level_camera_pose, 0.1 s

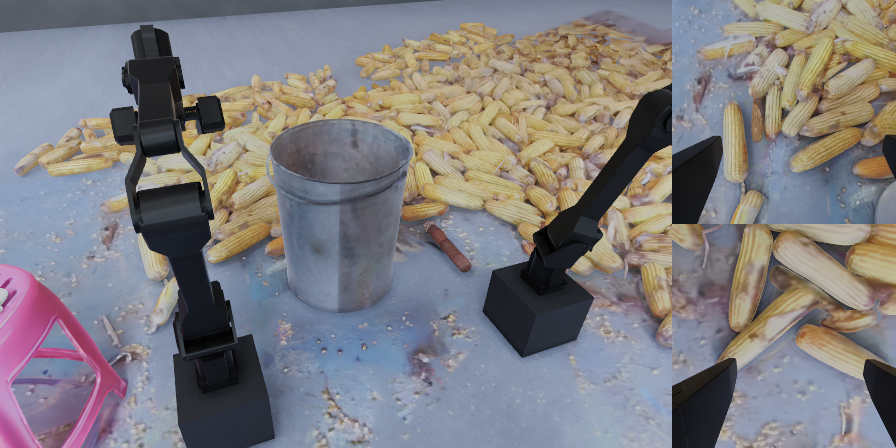R 793 491 714, 9 97 22, 99 -7 -12, 68. L -316 355 822, -24 65 72, 94 -1 33, 86. Camera 761, 0 57 82, 100 1 0
R698623428509597522599493488068 L421589456476565572594499533086

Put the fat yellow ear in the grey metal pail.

R699624434508597522600493495068
